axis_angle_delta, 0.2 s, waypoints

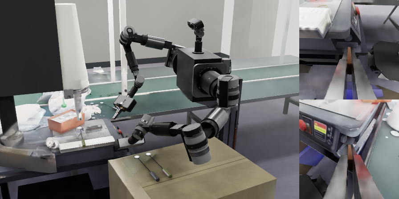R 571 -175 23, 63 49 -60, 61 -79 0, 0. L 560 240 21, 13 -79 -60, -98 -17 1, 0. Base. Camera 738 1790 865, -19 -92 -34, -98 20 0

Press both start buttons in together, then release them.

right position: -0.3 -0.3 0.6
left position: -0.1 0.5 0.6; rotation: -0.24 -0.96 -0.10 0.1
